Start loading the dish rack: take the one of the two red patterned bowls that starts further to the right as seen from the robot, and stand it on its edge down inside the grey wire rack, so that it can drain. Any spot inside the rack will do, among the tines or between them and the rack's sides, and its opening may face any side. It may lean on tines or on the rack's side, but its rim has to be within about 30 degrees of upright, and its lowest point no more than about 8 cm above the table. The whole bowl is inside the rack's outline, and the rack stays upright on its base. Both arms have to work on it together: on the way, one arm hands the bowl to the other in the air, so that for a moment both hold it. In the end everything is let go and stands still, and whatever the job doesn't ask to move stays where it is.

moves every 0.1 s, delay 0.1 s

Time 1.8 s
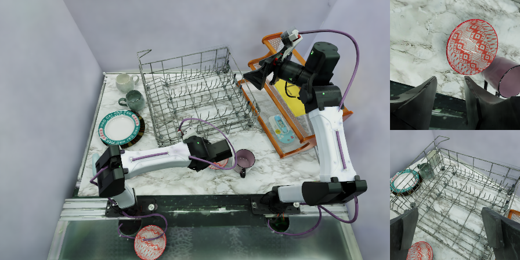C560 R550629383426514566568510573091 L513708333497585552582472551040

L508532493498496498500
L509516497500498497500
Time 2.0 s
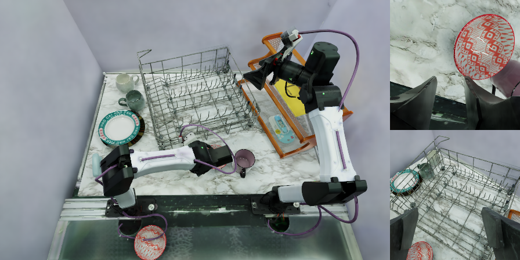C560 R550629383426514566568510573091 L513716331495587549580474554040

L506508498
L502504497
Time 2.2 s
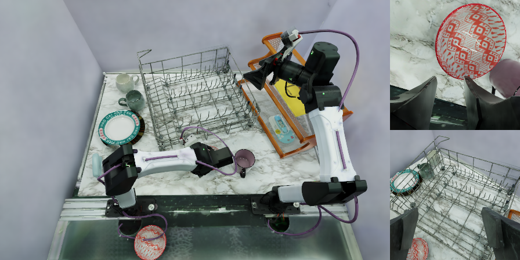C560 R550629383426514566568510573091 L515718331496587549579472554040

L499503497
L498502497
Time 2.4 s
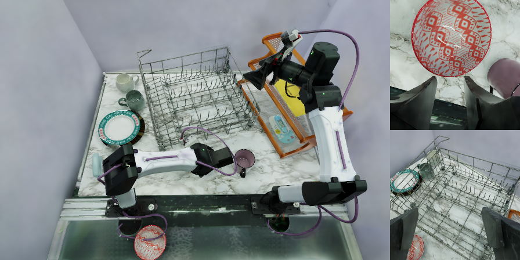C560 R550629383426514566568510573091 L515718331498587550579471554040

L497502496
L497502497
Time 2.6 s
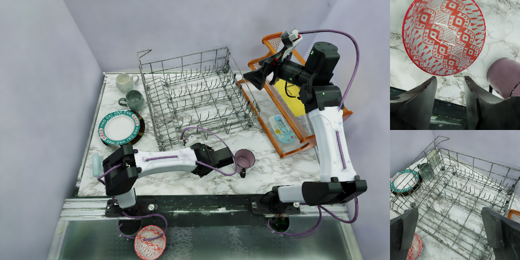C560 R550629383426514566568510573091 L516718331498587550579471554040

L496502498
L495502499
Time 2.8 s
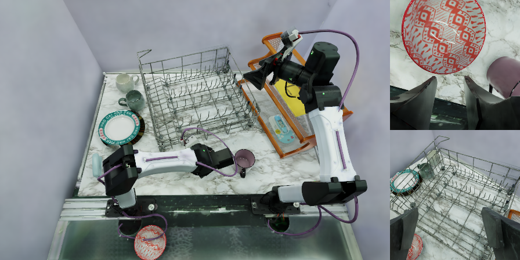C560 R550629383426514566568510573091 L516718331498587550578470554040

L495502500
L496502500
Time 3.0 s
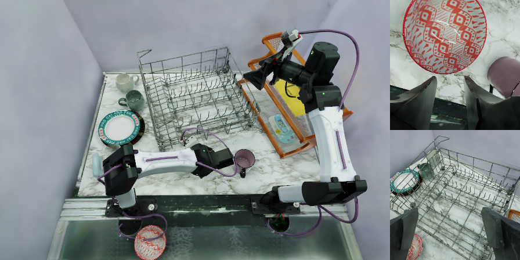C560 R550629383426514566568510573091 L516718330498587549579471555040

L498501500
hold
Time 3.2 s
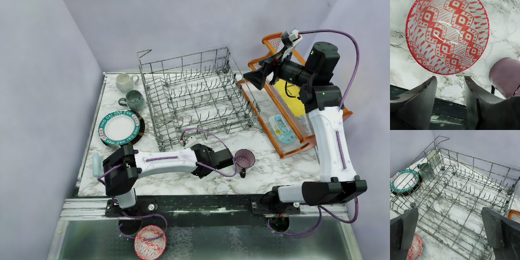C560 R550629383426514566568510573091 L515719330497587549579472555040

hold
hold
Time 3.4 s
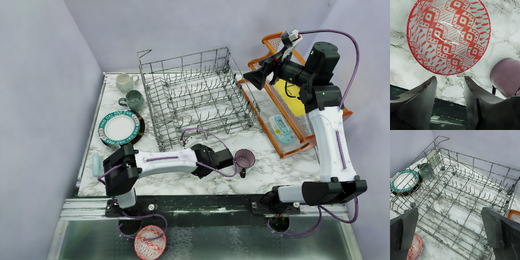C560 R550629383426514566568510573091 L515719330496587549579472555040

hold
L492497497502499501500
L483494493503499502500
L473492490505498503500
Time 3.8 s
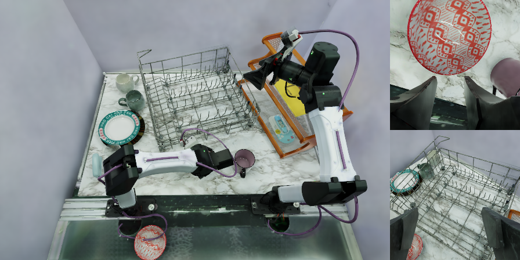C560 R550629383426514566568510573091 L514719330496587549579473555040

L467486491507498502500
L469490500508497500500
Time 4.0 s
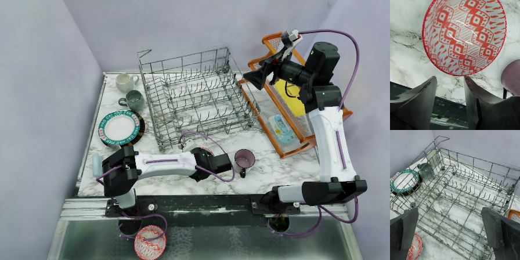C560 R550629383426514566568510573091 L510721327492587549580476555040

L472498509508497499500
L480512518507497499500
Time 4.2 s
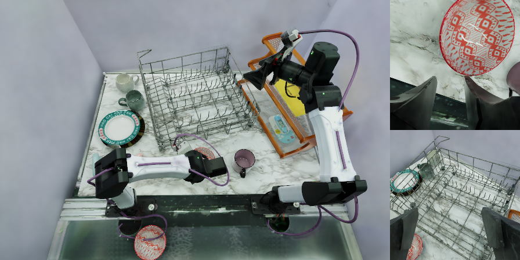C560 R550629383426514566568510573091 L505720325491585551580476555040

L489519524505498498500
L499518529505499496500
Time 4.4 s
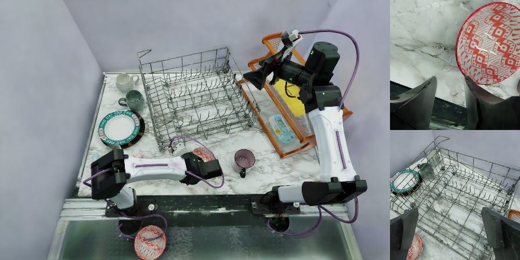C560 R550629383426514566568510573091 L500724326488585552580478555040

L505517530505500495500
L505516526504501496500
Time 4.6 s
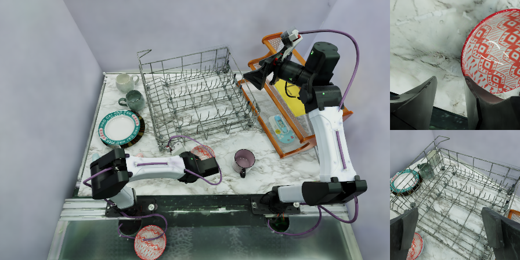C560 R550629383426514566568510573091 L499727329488584552579476556040

L505515522504501498500
L506508517503501498494
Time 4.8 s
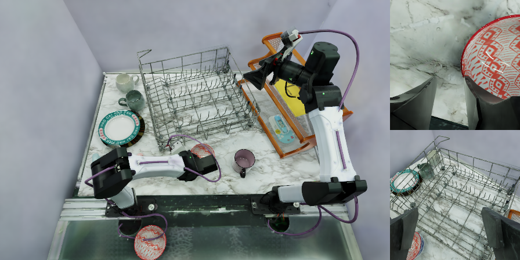C560 R550629383426514566568510573091 L499730332489584553579475556040

L506501513503502498494
L504498510503501498500
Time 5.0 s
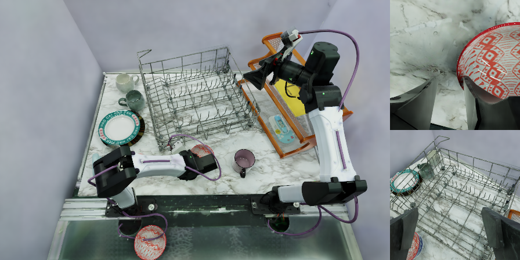C560 R550629383426514566568510573091 L499732333489584553579475556037

L502497508503501499500
L501497508
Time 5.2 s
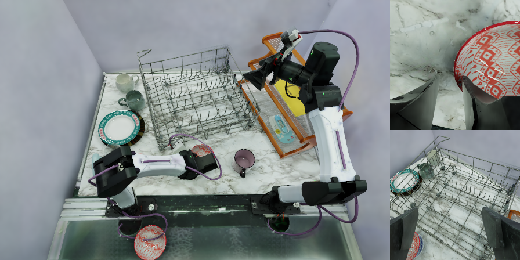C560 R550629383426514566568510573091 L500732333490584554579474556035

L500497507
L500498507502500499491
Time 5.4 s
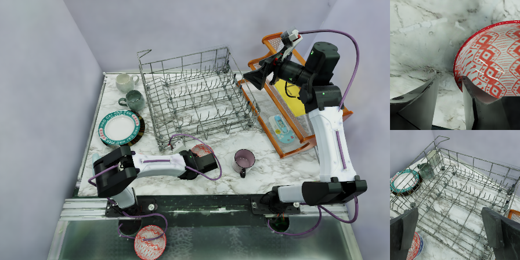C560 R550629383426514566568510573091 L500732334491584554579473555035

L499498505502500499491
L499498503501500500493
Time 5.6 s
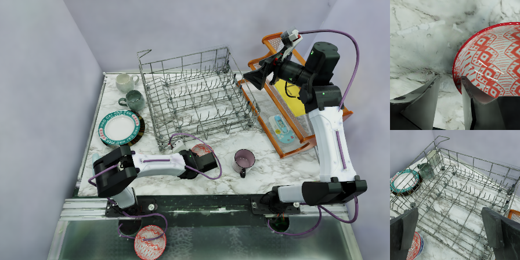C560 R550629383426514566568510573091 L500732335491583555579473555029

L499498501
L501497501
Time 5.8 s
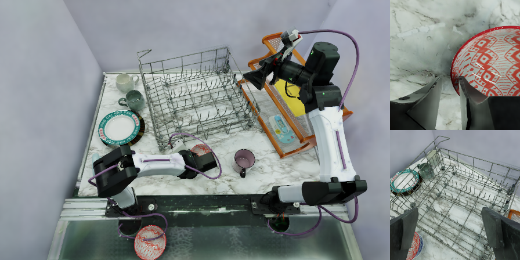C560 R550629383426514566568510573091 L500732335491583555579473555026

L501497500
L501497500500500499475
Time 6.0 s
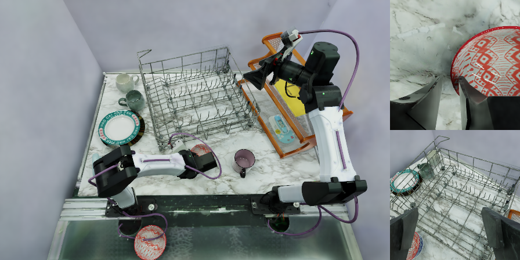C560 R550629383426514566568510573091 L500732335491583555579473555026

L501497500500500499475
L501498500500500499485
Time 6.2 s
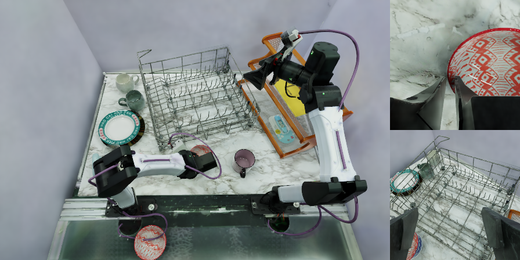C560 R550629383426514566568510573091 L500731335491582556579472554012

L501500498498500500493
L501502497498500500494
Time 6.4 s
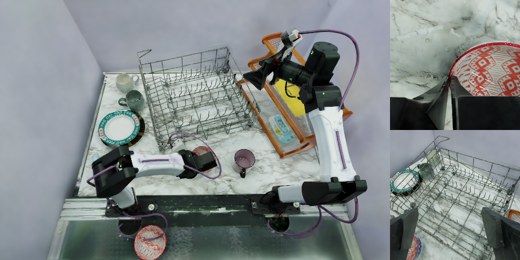C560 R550629383426514566568510573091 L500731336491582557579471554007

L501502497498500500494
L498489496
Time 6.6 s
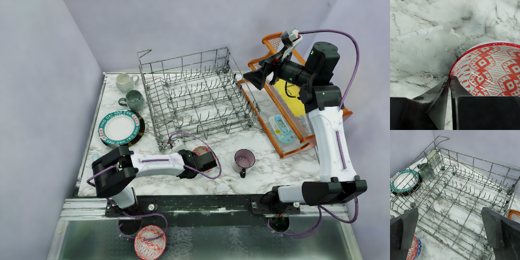C560 R550629383426514566568510573091 L500731336491582557579471554007

L494476494
L489453495506501500494
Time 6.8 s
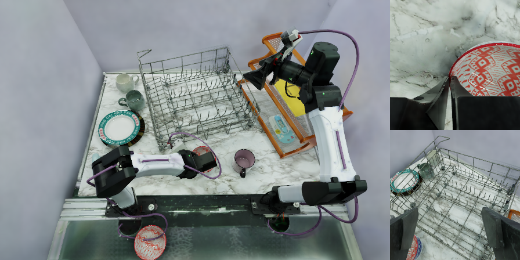C560 R550629383426514566568510573091 L500730336491582557579471554006

L484434496512501501495
L483419501521502502500
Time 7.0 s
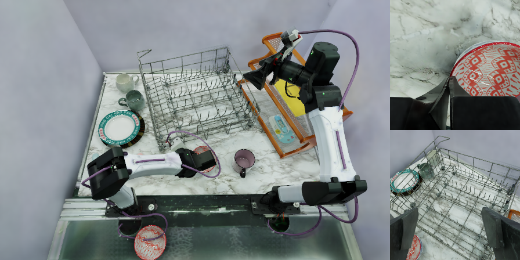C560 R550629383426514566568510573091 L498725335491582557579471554003

L487409507530502501500
R496502490498501497487 L492403516536501500500
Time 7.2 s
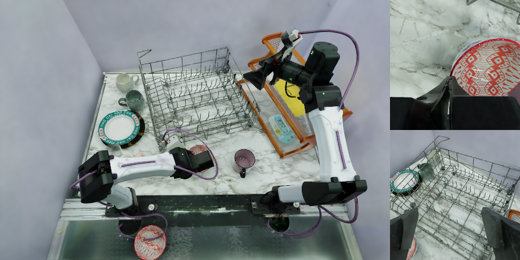C560 R550629383426514566568510573091 L495715333491578562582470550003

R491504480497503494487 L492403521540499501498
R484506465494506488479 L494403527542498501498
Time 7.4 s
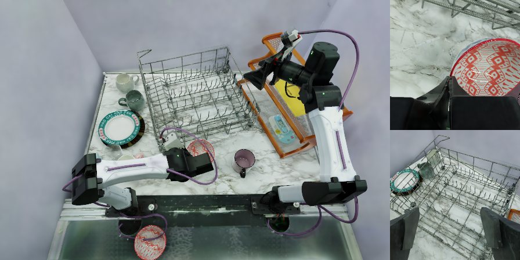C560 R550630383426514566568510573088 L495705333493571570583466544003

R479503451493507482487 L497402530543498500498
R480500445493510478479 L502402535543499499498
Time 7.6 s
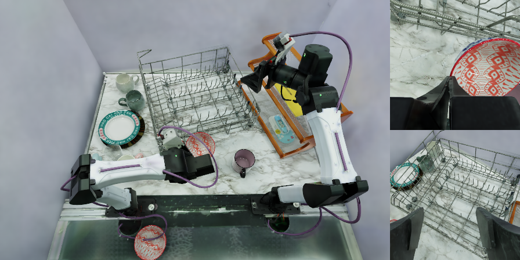C560 R545634379429523566570511571071 L494691337492556582585460536003

R486502445492513475487 L506401539542500499498
R489512451490517472479 L512410542538500498498
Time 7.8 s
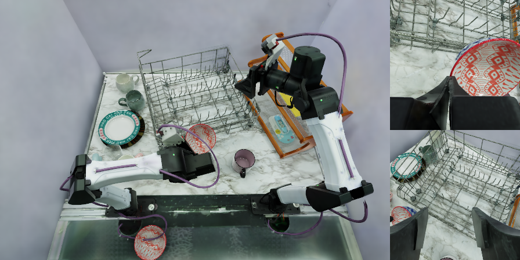C560 R538632370431531566570507571059 L495681341493543590586457527003

R492521457487519471487 L516418544533499495498
R490528470487520472488 L513437540526496495498
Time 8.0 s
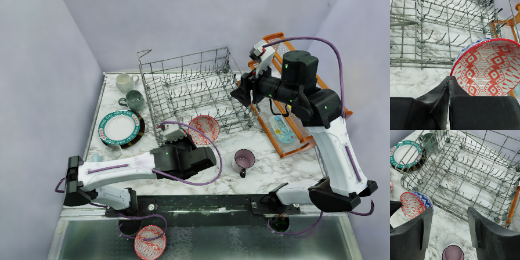C560 R533631360436540566572500569047 L497671346497529596588455517003

R490534479487521474500 L513453533520496495498
R495530491490519479500 L510464521515496494498
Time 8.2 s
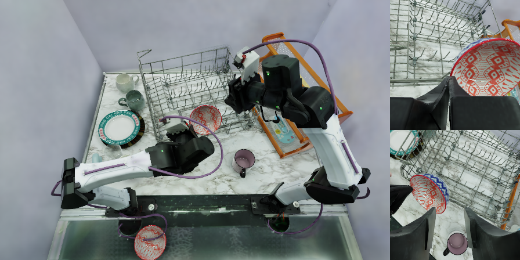C560 R528634355445552566574494567041 L499665352496519598589455512003

R499521499494516485500 L507471512511497492498
R508510503498513491500 L504478506508497492498
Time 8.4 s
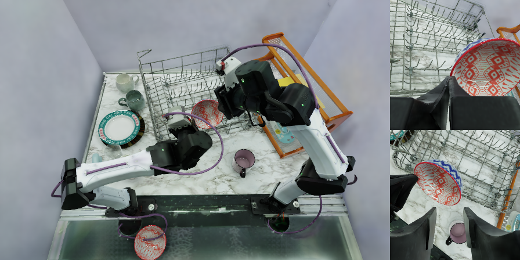C560 R524640353456561565577489563040 L500661355496514599589455510003

R510501501500509496500 L502483504506497492498
R508496498501506499500 L501487503505496492498
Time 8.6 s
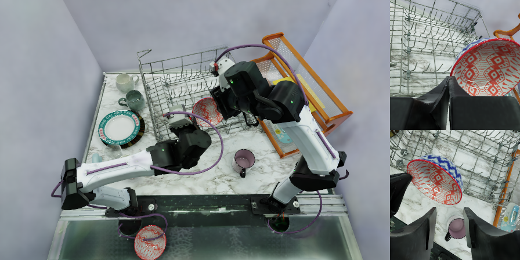C560 R524642354462564566580486559040 L501660355497512599589455508003

R505494498501504501500 L500489502504496491498
R503495499 L500490502503497492498
